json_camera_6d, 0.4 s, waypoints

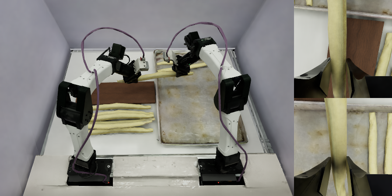R 161 -137 910, -56 33 76, -4 -93 37, 28. L -57 -107 904, 67 14 73, 20 91 -36, 27. Camera 859, 1 -50 -87
{"right": {"position": [0.161, -0.137, 0.910], "rotation": [-0.831, -0.180, -0.526, -0.036, -0.926, 0.375], "gripper": 0.028}, "left": {"position": [-0.057, -0.107, 0.904], "rotation": [0.712, -0.384, -0.588, 0.197, 0.913, -0.358], "gripper": 0.027}}

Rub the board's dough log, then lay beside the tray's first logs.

{"right": {"position": [0.242, -0.163, 0.949], "rotation": [-0.914, -0.058, -0.403, -0.075, -0.949, 0.307], "gripper": 0.022}, "left": {"position": [0.025, -0.136, 0.921], "rotation": [0.700, -0.377, -0.606, 0.210, 0.920, -0.330], "gripper": 0.021}}
